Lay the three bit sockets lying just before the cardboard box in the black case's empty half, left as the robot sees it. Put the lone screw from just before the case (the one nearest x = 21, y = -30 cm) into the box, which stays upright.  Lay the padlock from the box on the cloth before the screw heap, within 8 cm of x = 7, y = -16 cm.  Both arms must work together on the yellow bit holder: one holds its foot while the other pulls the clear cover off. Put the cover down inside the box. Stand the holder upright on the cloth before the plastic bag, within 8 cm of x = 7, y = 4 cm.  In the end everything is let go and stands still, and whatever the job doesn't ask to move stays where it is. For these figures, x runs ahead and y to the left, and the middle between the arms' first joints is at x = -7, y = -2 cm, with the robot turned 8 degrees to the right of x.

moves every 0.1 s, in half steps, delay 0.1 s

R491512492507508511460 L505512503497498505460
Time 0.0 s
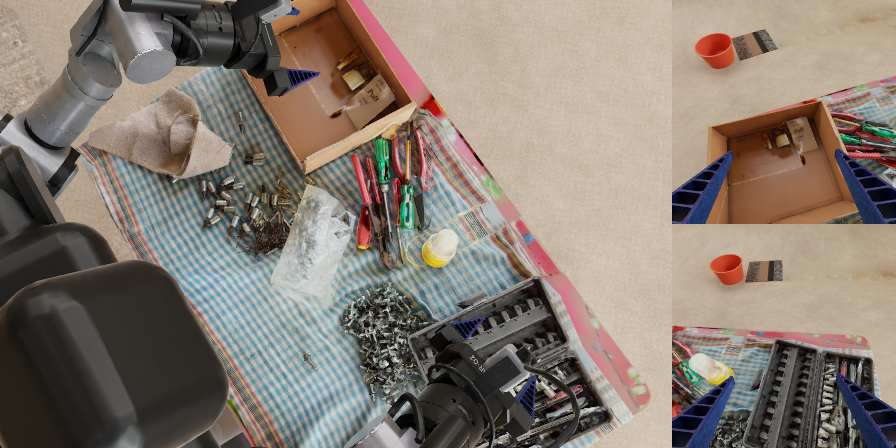C578 R557760260561559554564503424104e472754195 L486760375577560524529502404104e388746325

R480526486512518523460 L511524504495494509460
R476534481513522529460e491500483 L516528505493494512460
R478532482516522528460e497498470 L515530502491494511476
R476532481514520527461 L516530505493494512488
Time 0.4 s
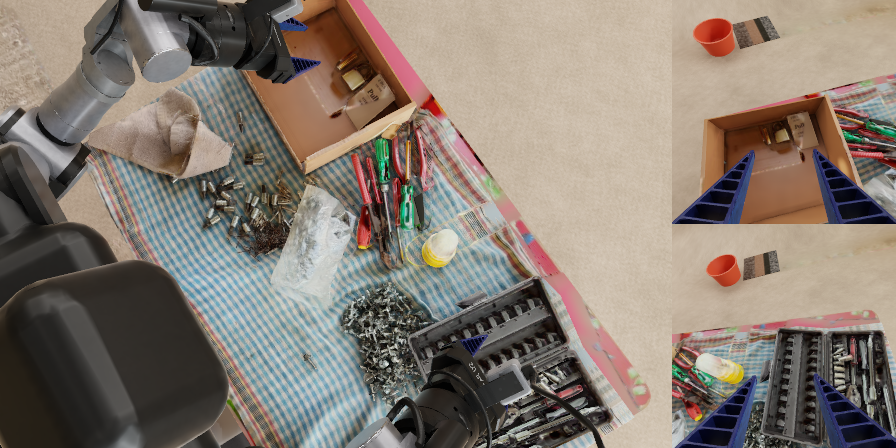C578 R553765257558563552553520417051e471755195 L488765376572565525533499406055e392746327

R478532482514520527476 L514532504493494512500
R478532482514520527492e492498479 L516530505493494512500
R476534481513520529500e495496466 L515530507493492512500
R476534481511522528500 L516530505493492512500
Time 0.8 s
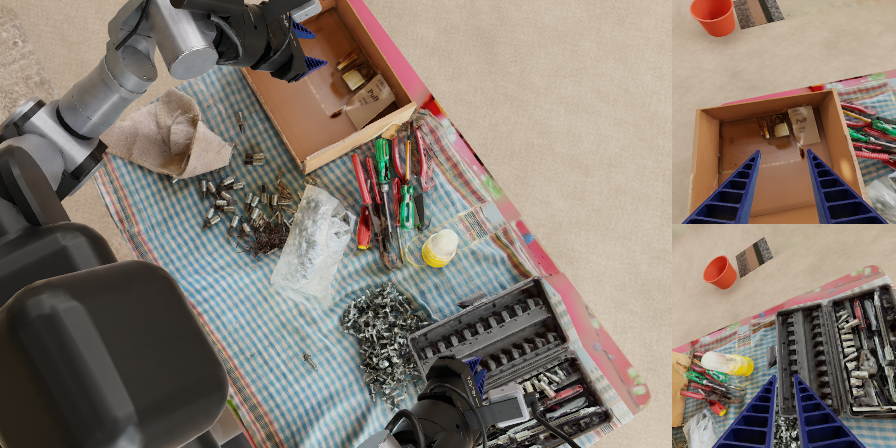C578 R549771254552569551534538414020e468755192 L491771377565572525538497408048e398746329

R476534481511524528500 L514530504493494512500
R476534481510524527500e487498478 L515530502494494510500
R476534481510526527500e492496467 L516530505494492510500
R476534481511524525500 L517532503493492512500
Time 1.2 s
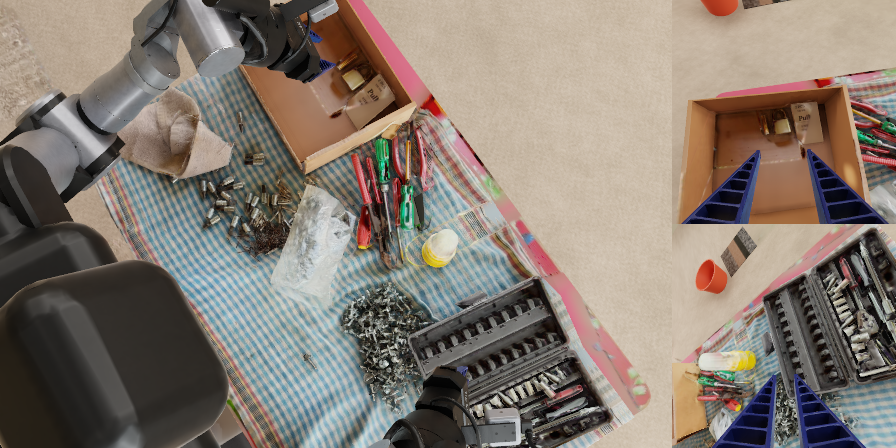C578 R544777250547574548510549414020e466754190 L494777378557578525543496410048e404745331

R475534483512524526500 L516532505493494512500
R476532481510524527500e489496479 L515532502493494512500
R476532481510524527500e495494469 L514532504494492513500
R476534481508526526500 L515530502494492513500
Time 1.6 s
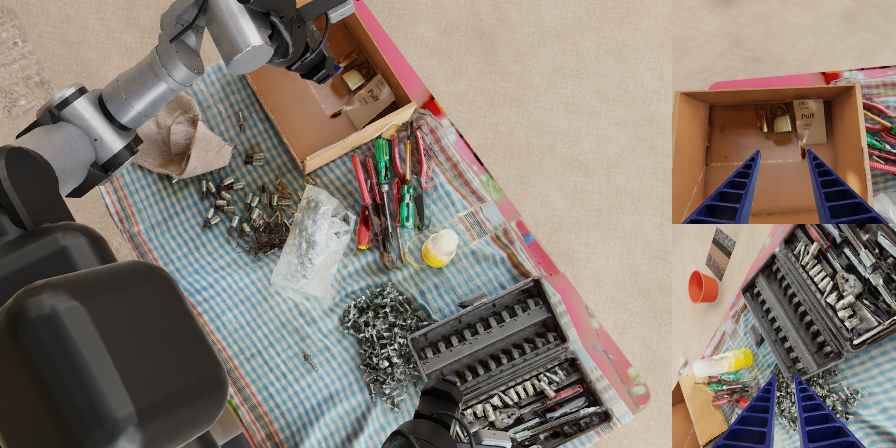C578 R539784247541579546485556418020e463754187 L497783379549584524549496413048e411743333

R476534481508528526500 L514530504493492512500
R476534481506528525500e488496481 L514530504493492512500
R475534480505528526500e495494469 L512532503494492513500
R474534482506526525500 L511534502496492511500
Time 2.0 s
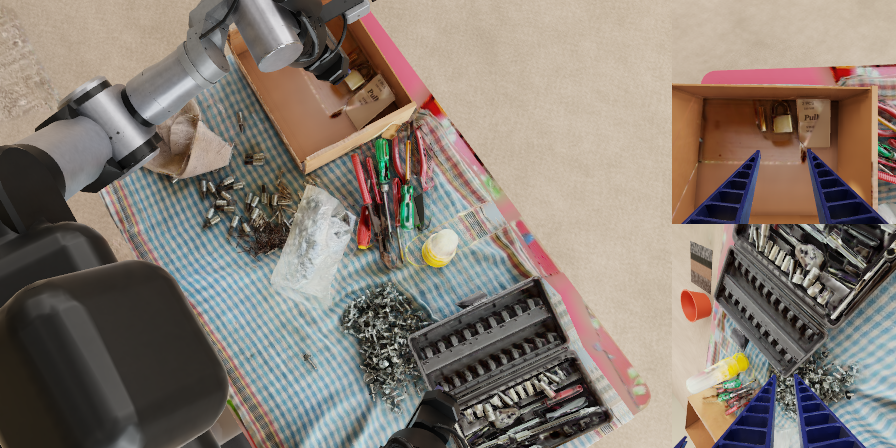C578 R535790243535583543459555428020e460754184 L499789380540589523554497416048e419741334

R475534483506526525500 L508534502496492511500
R478534482505528526500e493496484 L504534500497494510500
R480534486505528526500e501494475 L504532500496496507500
R487536490504524521500 L501532498497496505500
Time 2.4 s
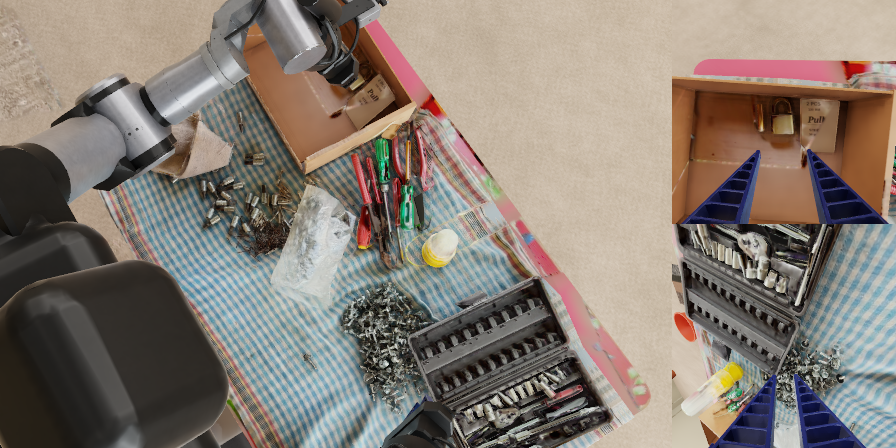C578 R531797240528587541436548441020e458753182 L501796381533592522558498419048e425739334

R491532495503522518500 L500526500499496506500
R495526497502520515500e509496485 L501524498
R498520499502514513500e518492471 L502516501498498503500
R497520498499508509500 L500514500
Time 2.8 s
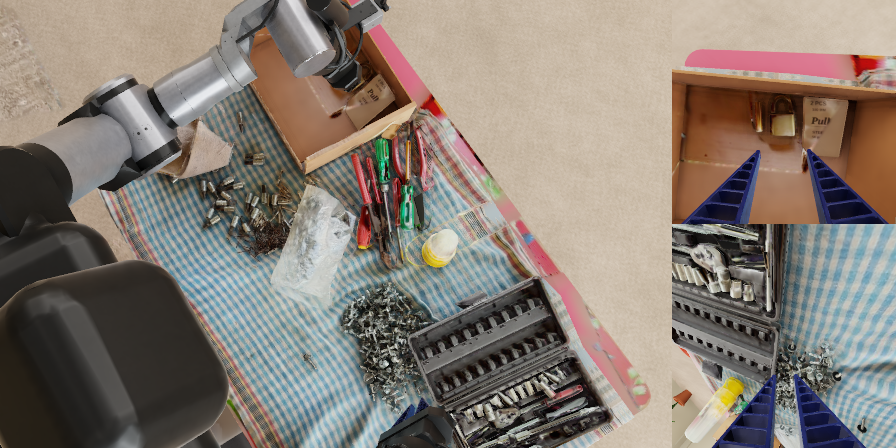C578 R529802239523589539422541453020e459752180 L501801381530593521560499420048e427739334

R497516501500508507500 L500510500
R499512502500510507500e514492476 L501510498501498503500
R502512501500510507500e520490467 L498510499
R498514499500506507500 L501510498
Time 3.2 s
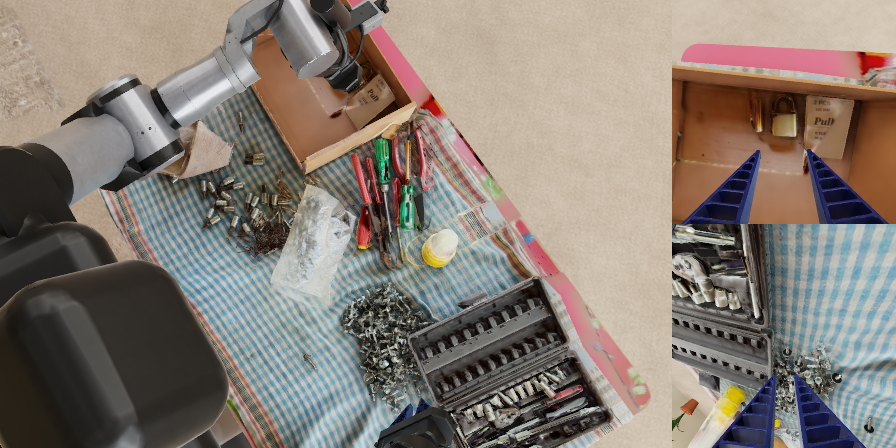C578 R529805239521590537416536459020e461752177 L501803381528594521562499421048e428738333

R496510502501506505500 L500508500
R499504502 L498506499
Re507494485
Re508494484
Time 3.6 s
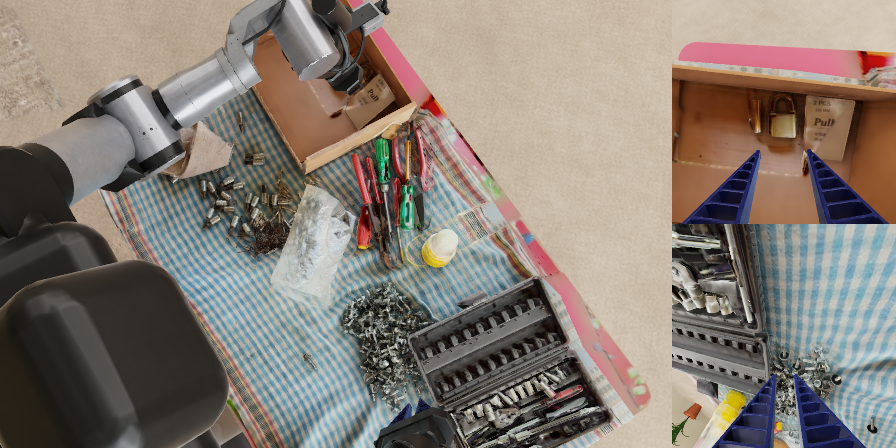C578 R529807239520591537414534462020e463751176 L501804381528594521562499421048e428738333

hold
hold
hold
hold
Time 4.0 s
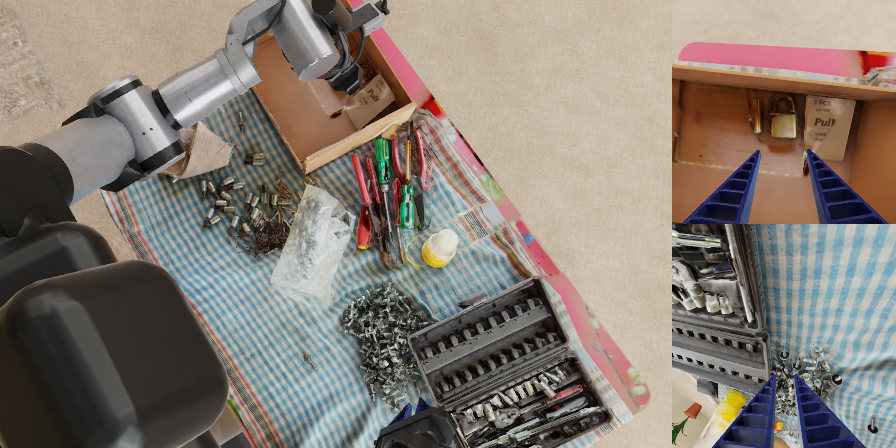C578 R529807239520591537414534462020e463751174 L501804381528594521562500421048e428738333

hold
hold
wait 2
R504516505500500500492 L505518503499500502500
R507532511500500500492 L509536508
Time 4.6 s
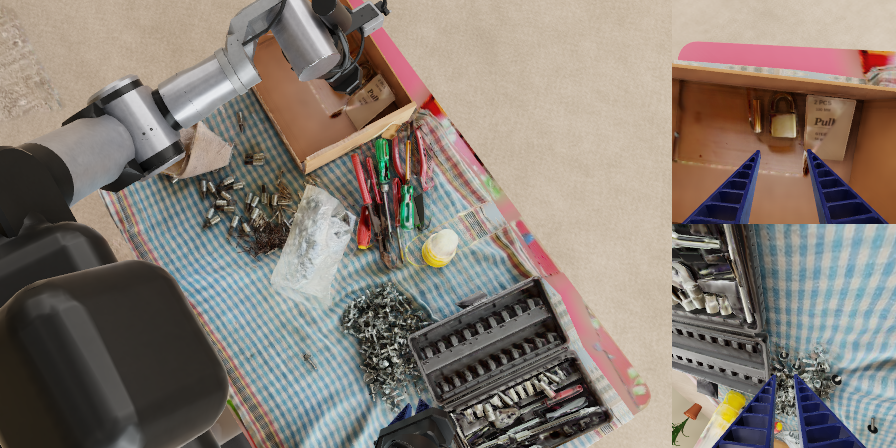C578 R529807239520591537414534462018e464750174 L501805381528594521562500421048e429738333

R508536514500500500495 L509540508499502502500
R508530514e517498494 L508538510
R507526511e521494489 L508530507
R505522508 L508524502
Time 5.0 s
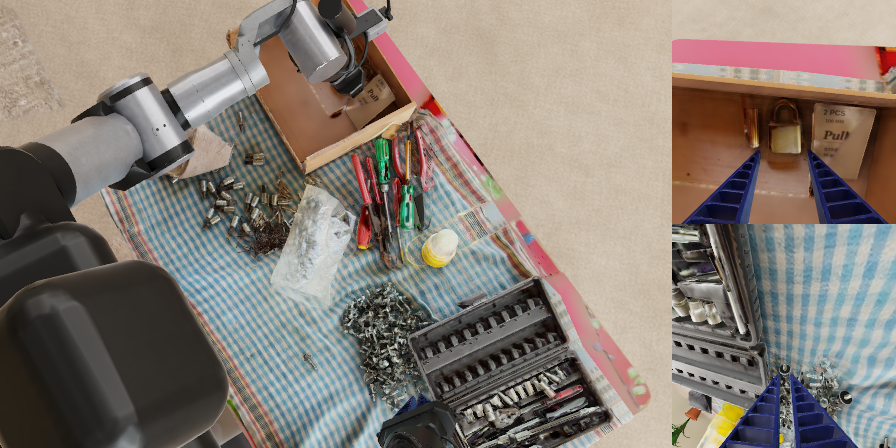C578 R531814241520591537414534462012e465751175 L502812383527594521561500421048e433736333

R504520509 L510522503
R507520509 L509522505
R503512507500500500488 L505512503500500500460
R501504503500500500488e508498495 L503502499500500500460
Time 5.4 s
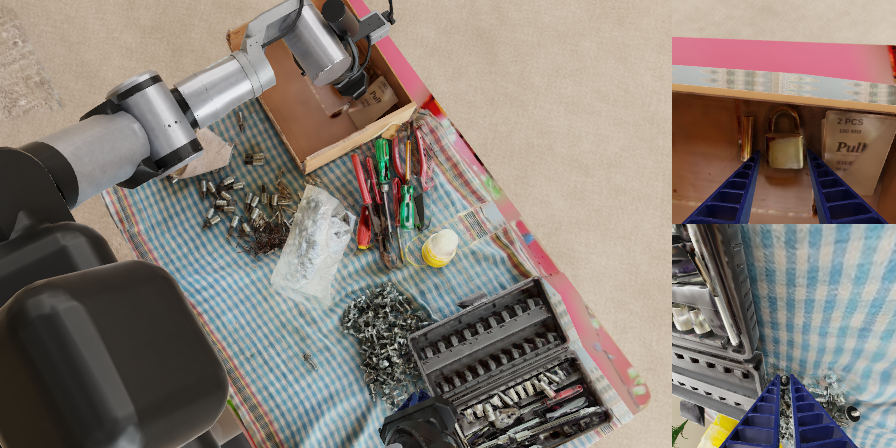C578 R531818243520591537414534462008e467751175 L504817384527594521561500421042e436734333

Re507496492 L504498500500500500465
L503498499500500500465
L503498499498500499465
L503498499
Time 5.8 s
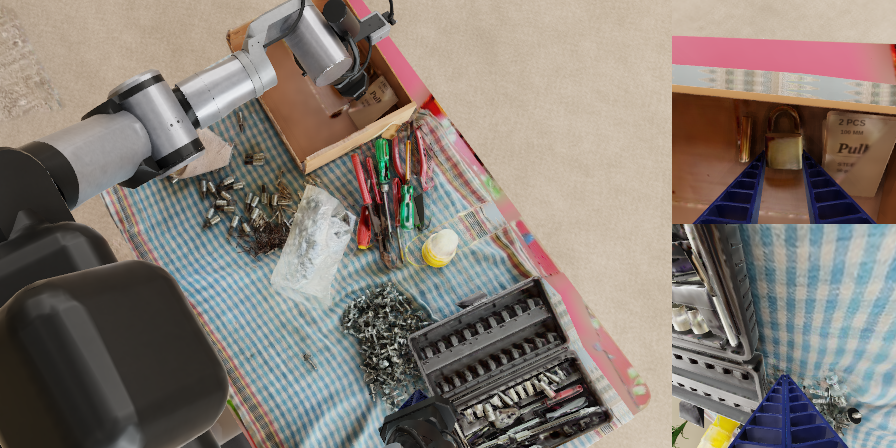C578 R532818243520591537414534462003e468750174 L504818383526594521561500421036e436734333

R499486495 L499468495
R495472490 L495438490
R498474492 L500444496
R496468488 L497434493
